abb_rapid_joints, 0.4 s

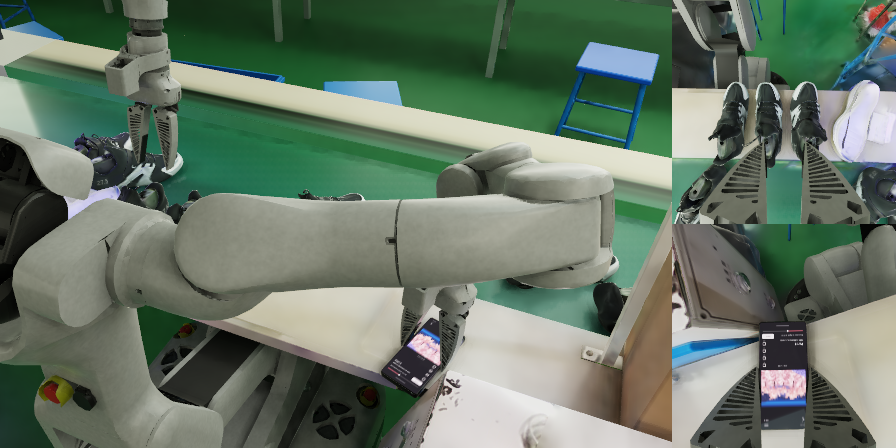R joints 53 -74 -161 -106 -12 47 60, 331 -363 18, -15 5 -99, 32 95 0, 72. L joints -50 26 157 -73 -31 -76 -64, 434 235 203, -22 0 -98, -1 100 0, 57. Camera -315 -463 833, 71 30 -64, 38 -92 0
T_ROB_R: MoveAbsJ [53.1,-74.3,-161.5,-105.8,-11.9,46.8,59.7], vmax, fine, tool0;
T_ROB_R: g_MoveTo 72.1;
T_ROB_L: MoveAbsJ [-50.2,26.2,156.5,-72.6,-31.1,-75.9,-64.3], vmax, fine, tool0;
T_ROB_L: g_MoveTo 56.6;

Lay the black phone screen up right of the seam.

T_ROB_R: MoveAbsJ [54.1,-74.2,-162.2,-105.9,-11.4,47.0,59.9], vmax, fine, tool0;
T_ROB_R: g_MoveTo 57.3;
T_ROB_L: g_MoveTo 58.6;
